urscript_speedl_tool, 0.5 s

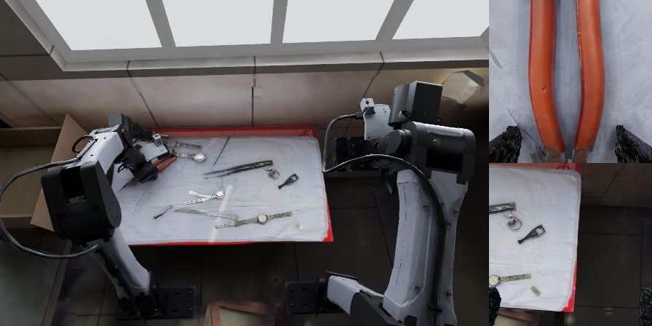R 239 525 281, -3 90 44, 100 1 5, 94. L -336 810 380, 7 99 10, 62 4 -79, 65. Camera 821, -2 89 45, 100 2 0

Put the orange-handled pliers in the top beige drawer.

speedl(in_tool([0.000, 0.000, 0.000, 0.00, 0.00, 0.00]), a=5) # right
rq_move(0) # right
speedl(in_tool([-0.001, 0.002, 0.000, -0.02, -0.02, 0.00]), a=5) # left
rq_move(193) # left
